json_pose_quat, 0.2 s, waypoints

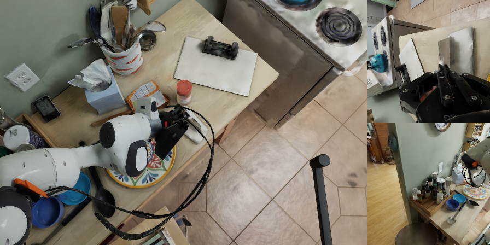R 519 356 82, 74 -3 -67, -67 -10 -73, 8. Camera 315 72 1115, 17 25 -95, 83 -56 1
{"arm": {"position": [0.519, 0.356, 0.082], "rotation": [0.262, -0.674, 0.619, -0.306], "gripper": 0.008}}

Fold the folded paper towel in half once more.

{"arm": {"position": [0.517, 0.352, 0.085], "rotation": [0.277, -0.668, 0.615, -0.315], "gripper": 0.000}}
